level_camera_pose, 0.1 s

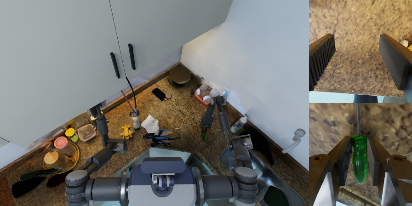R 411 1353 557, -1 96 -29, 100 -1 -5, 19. L -389 1226 523, 1 100 -9, 76 5 65, 52. Camera 1383, 0 85 53, 100 0 0
R603838389499596471600499495019 L403806381501600491576505565052

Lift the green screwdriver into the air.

R602838383499596471600500495000 L403807381501600491576505565054
